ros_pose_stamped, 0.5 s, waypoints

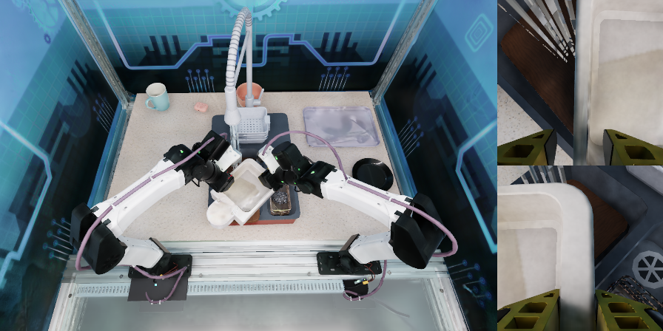R 260 -41 150, 44 49 -75, 72 -70 -3, 20. L 233 95 174, 28 -27 -92, -69 -72 0, 33. Camera -166 13 940, 50 0 -86, -1 -100 -1
right_pose: {position: {x: 0.2599, y: -0.0411, z: 0.1498}, orientation: {x: -0.864, y: -0.358, z: -0.320, w: 0.151}}
right_gripper: {position: 0.0196}
left_pose: {position: {x: 0.2335, y: 0.0954, z: 0.1740}, orientation: {x: 0.910, y: -0.365, z: 0.184, w: 0.073}}
left_gripper: {position: 0.0335}

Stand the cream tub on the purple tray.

right_pose: {position: {x: 0.2674, y: -0.0475, z: 0.1511}, orientation: {x: -0.866, y: -0.355, z: -0.313, w: 0.163}}
right_gripper: {position: 0.0000}
left_pose: {position: {x: 0.2391, y: 0.1527, z: 0.2090}, orientation: {x: 0.930, y: -0.277, z: 0.231, w: 0.066}}
left_gripper: {position: 0.0341}
